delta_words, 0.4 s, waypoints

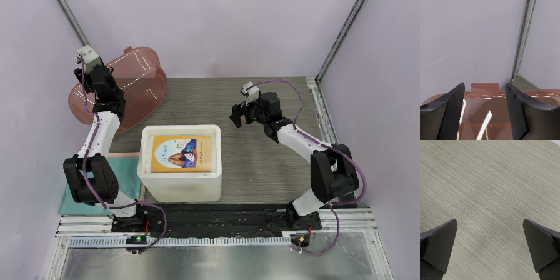R 111 784 592, -57 39 72, 78 0 62, 89. L -457 595 627, -73 -5 68, 68 3 74, 49. Camera 948, -2 87 50, 100 2 0

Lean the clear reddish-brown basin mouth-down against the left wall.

R right 0 tipaway 0 open 1 L right 2 up 2 near 2 tipaway 14 cw 2 tipleft 13 open 1
